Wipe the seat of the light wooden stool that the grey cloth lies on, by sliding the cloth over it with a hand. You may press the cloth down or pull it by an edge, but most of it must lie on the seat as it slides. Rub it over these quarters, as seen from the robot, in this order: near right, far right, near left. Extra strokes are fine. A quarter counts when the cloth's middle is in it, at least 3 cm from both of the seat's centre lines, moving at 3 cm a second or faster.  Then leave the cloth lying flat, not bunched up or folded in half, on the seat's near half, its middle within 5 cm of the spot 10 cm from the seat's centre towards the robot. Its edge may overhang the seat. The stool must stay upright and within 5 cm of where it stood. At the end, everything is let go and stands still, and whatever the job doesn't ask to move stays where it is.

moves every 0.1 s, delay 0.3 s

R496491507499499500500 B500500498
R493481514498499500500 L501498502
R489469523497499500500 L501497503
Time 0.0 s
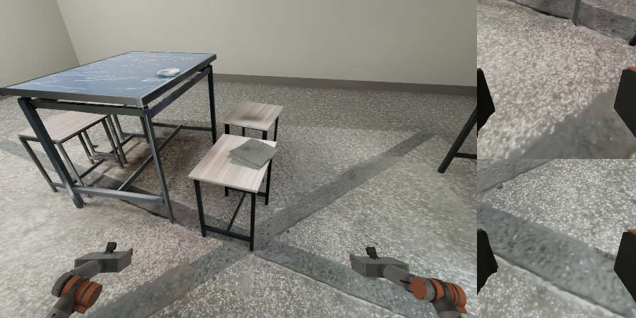C534 R618701378500568573600502498072e620654249 L387698381499566575600499503072e383654248 E500534

R486461529496498500500 L501498502
R485458531496497500500 L501499501
R485458531497497499500
R485458531497498499500
R485457532497498500500
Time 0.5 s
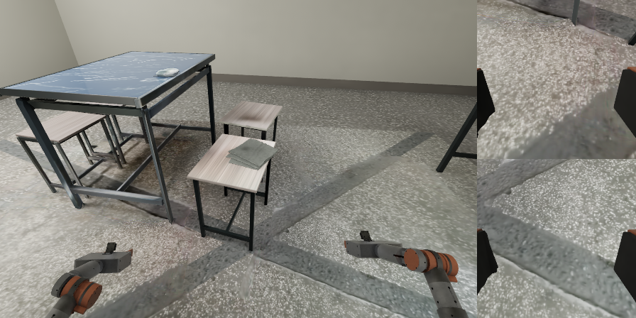C534 R612688387498574568600501501072e618653262 L387698381499566575600499503072e383654248 E500534

R484456533497497500500
R484456532496497500500
R484457531497498500500
R483457530497498500500
R483456531496497500500
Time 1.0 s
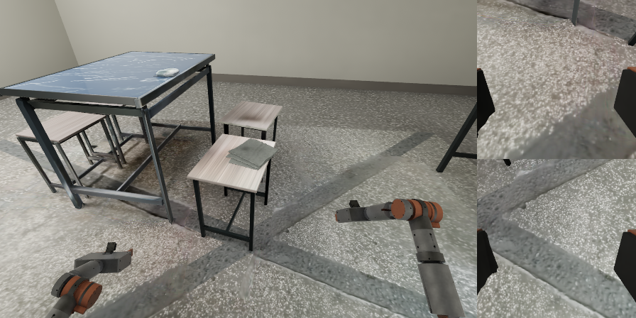C534 R604667402496580560600500507072e614643289 L387697381499566575600499503072e383654248 E500534

R484457531496497500500
R485459530497498500500
R487463526498498500500
R490473519498498501500
R493480513
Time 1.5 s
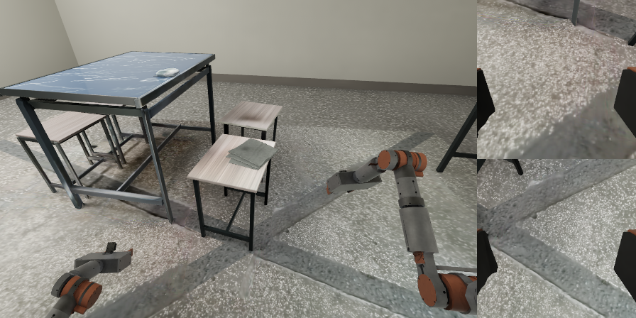C534 R595645418495585552599499512072e608625313 L387697381499566575600499503072e383654248 E500534

R496489507
R498496503
hold
hold
hold
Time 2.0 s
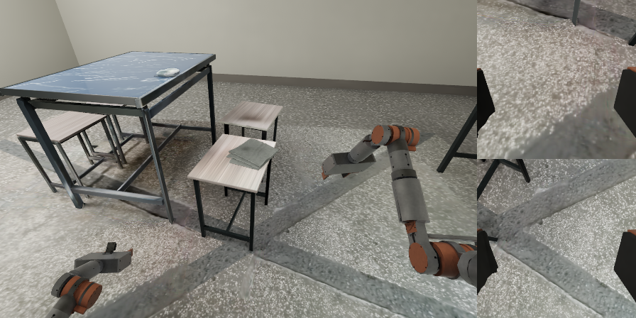C534 R592637424493586550599500513072e605614322 L387697381499566575600499503072e383654248 E500534

B505500505
B510500510
B515500515
B518500517
B519500518
B520500519
B520501519
B520501519
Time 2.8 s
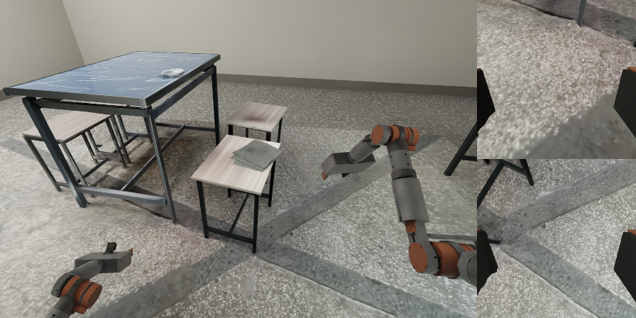C534 R590637426493586550599500514072e604614324 L385698381498566575600499503072e383654248 E500534

B520501519
B519501519
B519501519
B519501519
B519501519
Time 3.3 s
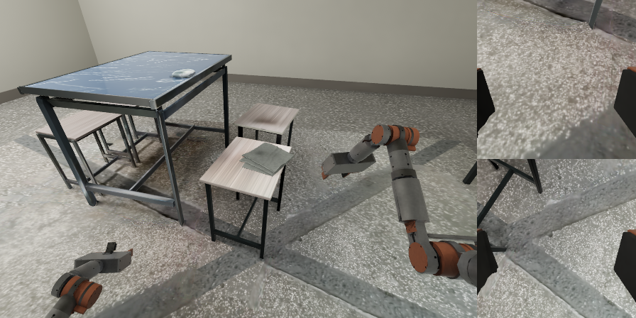C534 R587635425494586550599500513072e600612323 L382696384499566575600499502072e378653251 E500534

B520501519
B520501519
B520501519
B520501519
B519501518
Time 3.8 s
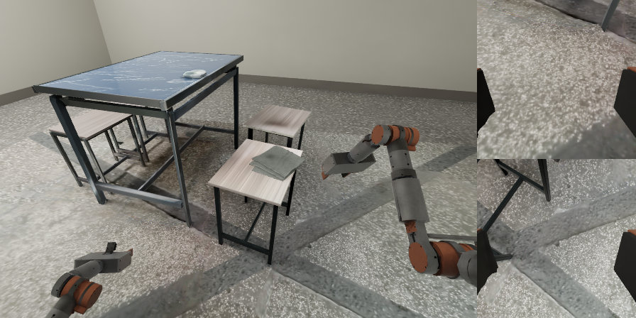C534 R589637426493586550599500514072e603614324 L384698382499566575600499503072e381654249 E500534

B519501518
B519501518
B519501519
B520501519
B520501519
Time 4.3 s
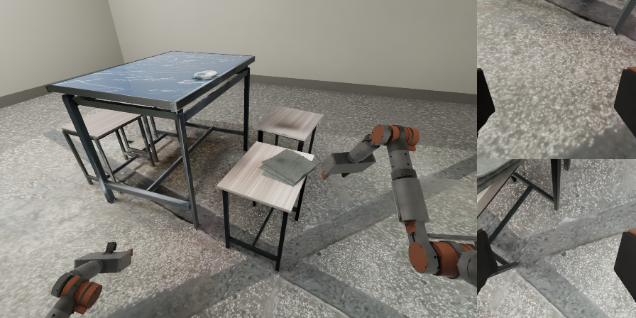C534 R591636427494586550599500513072e603613325 L386697385499566575600499502072e382653252 E500534

B520501519
B520501519
B519501519
B519501519
B519501519
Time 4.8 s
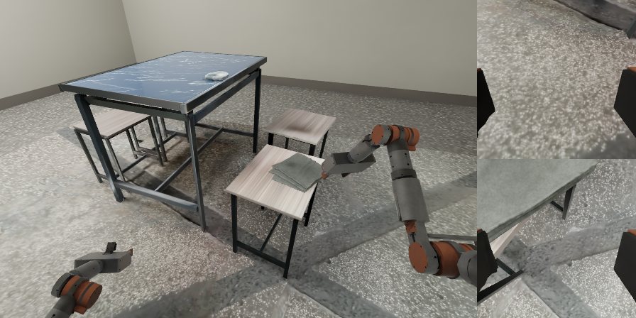C534 R585634426493586550599500513072e598611324 L380695383499566575600499503072e377652250 E500534

B519501519
B520501519
B520501519
B520501519
B520501519
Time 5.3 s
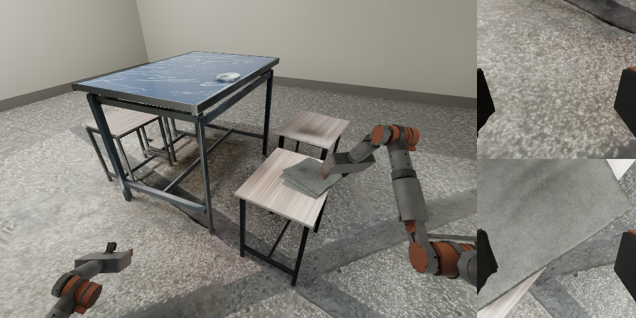C534 R591637424493586550599500514072e605614322 L387698380499566575600499503072e383654247 E500534

B519501519
B514500514
B509500509
B505500504
hold
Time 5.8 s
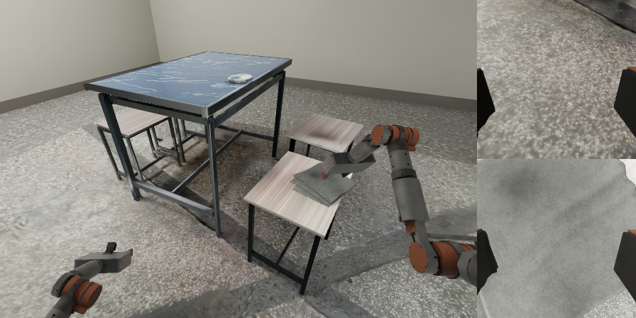C534 R591634425493586550599500513072e604612323 L386695383499566575600499502072e382652250 E500534

hold
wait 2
R499506501
R498513503
R497515504
R497515503
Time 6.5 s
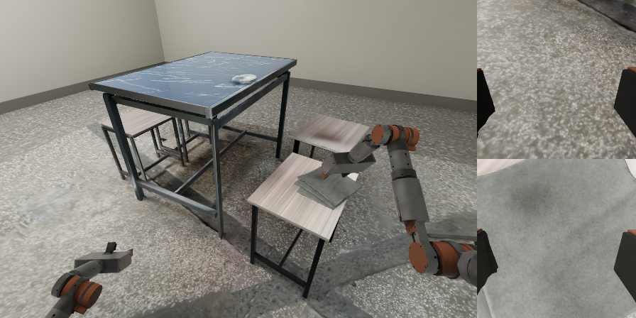C534 R591635425494586550599500513072e604612322 L386695383499566575600499502072e382652250 E500534

R496515503
R498512503
R499510502
R500507501
R500505500
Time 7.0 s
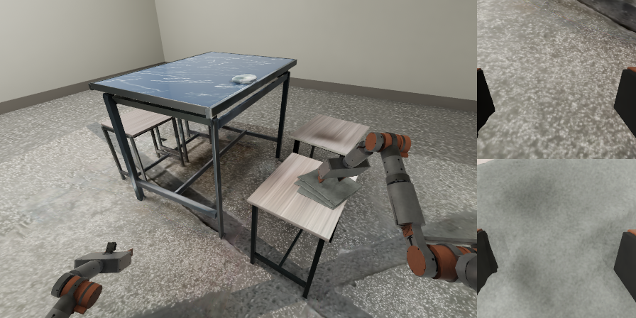C534 R590642427493586550599501512072e603614321 L386695383499566575600499502072e382652250 E500534

R498504495
R496502490
R495502488
R494502487
R495502487
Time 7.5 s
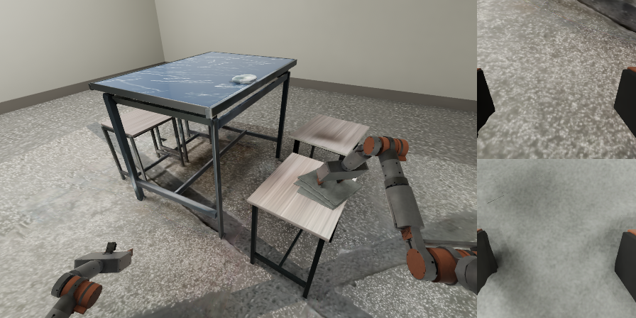C534 R589644426494586551599500512072e602616320 L386695383499566575600499502072e382652250 E500534

R495502487
R495503487
R495502488
R496502491
R496503491
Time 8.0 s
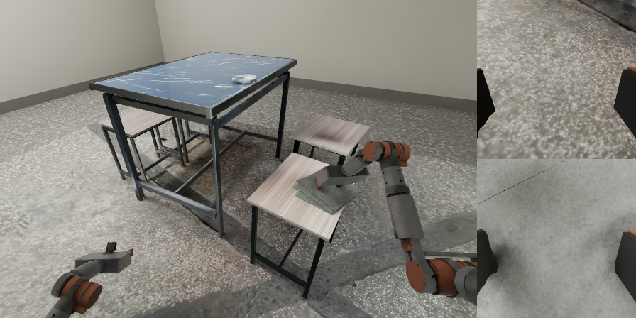C534 R586644419494586551599500512072e602620316 L386695383499566575600499502072e382652250 E500534

R496502488
R495502487
R495503487
R495503487
R495502487
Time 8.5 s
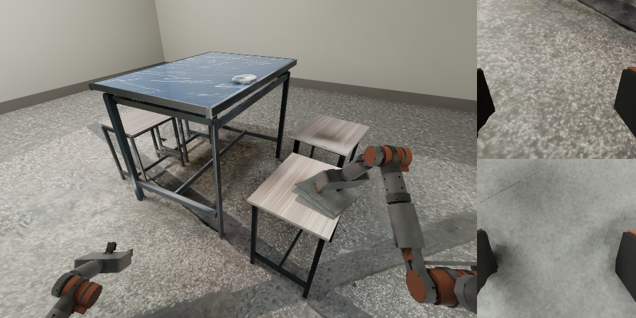C534 R584644414494586551599500512072e601624312 L386695383499566575600499502072e382652250 E500534

R495502486
R495502486
R496503491
R496503491
R495502487
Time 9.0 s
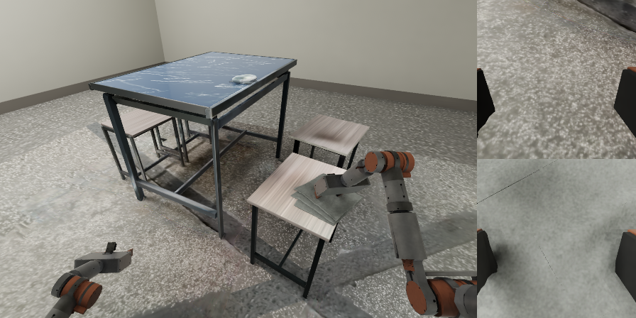C534 R582644408494585552599500512072e601627309 L386695383499566575600499502072e382652250 E500534

R495502486
R495502487
R495503487
R495503486
R495502486
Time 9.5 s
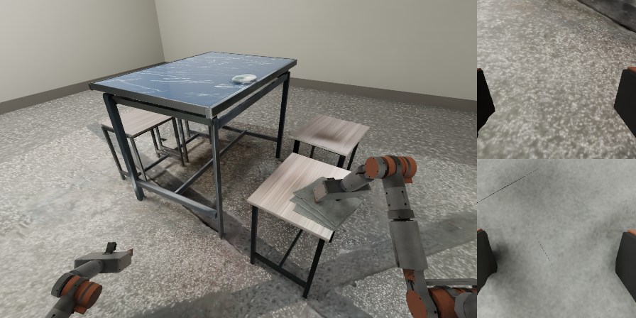C534 R579644401494585552599500512072e600631305 L386695383499566575600499502072e382652250 E500534

R495502487
R491502491
R487503494
R486502495
R486501495
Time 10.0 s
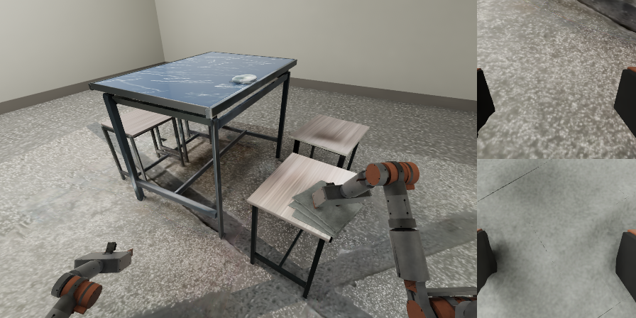C534 R577645396494585552599500512072e599633302 L386695383499566575600499502072e382652250 E500534

R490501503
R494501510
R496500512
R497500511
R498499509
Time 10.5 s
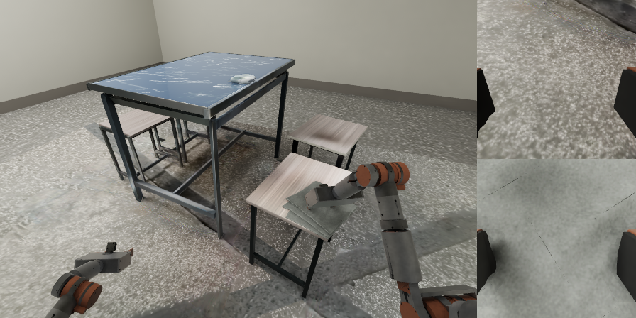C534 R571645395494586551599500512072e595632302 L386695383499566575600499502072e382652250 E500534

R501504514e499493508
R506500511
R509500510
R509500510
R509500510
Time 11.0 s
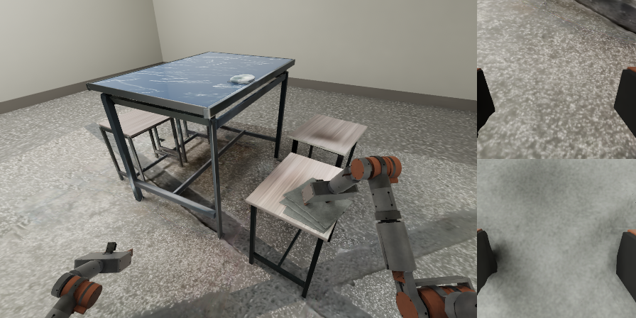C534 R569645401493586551599501513072e594629306 L386695383499566575600499502072e382652250 E500534

R509500511
R509500511
R509500511
R506500506
R506500506
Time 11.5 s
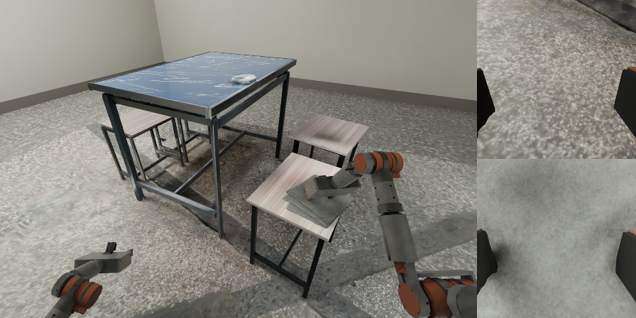C534 R574644406493586550599501513072e596627309 L386695383499566575600499502072e382652250 E500534

R508501509
R509501510
R509500511
R509500511
R509500511
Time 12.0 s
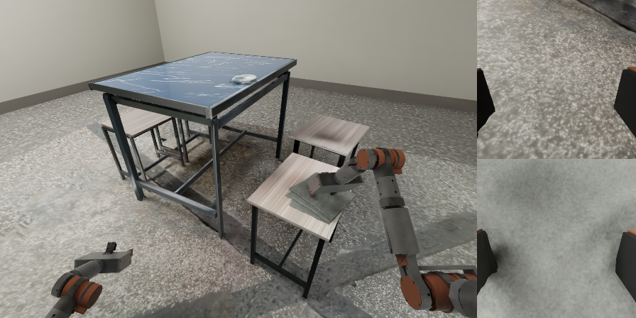C534 R577644411493586550599501513072e598625312 L386695383499566575600499502072e382652250 E500534

R509500511
R509500510
R506500507
R506500507
R508501510
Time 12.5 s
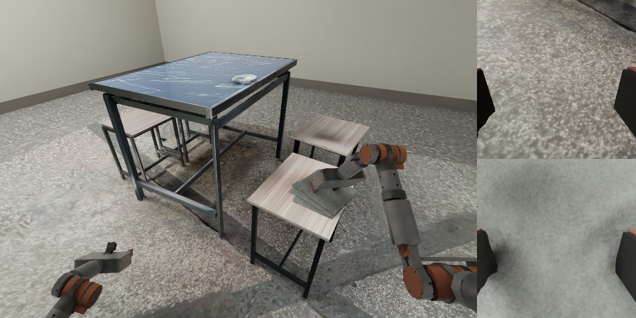C534 R583644417493586550599501513072e600621315 L386695383499566575600499502072e382652250 E500534

R509501511
R509500510
R509500510
R509500511
R509500511
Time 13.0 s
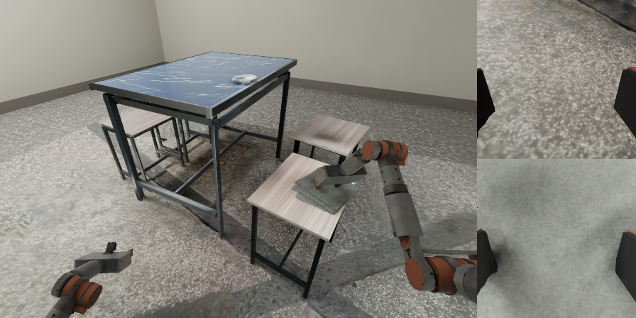C534 R586644422493586550599501513072e602618318 L386695383499566575600499502072e382652250 E500534

R509500511
R506500507
R504500508
R503501512
R503500513
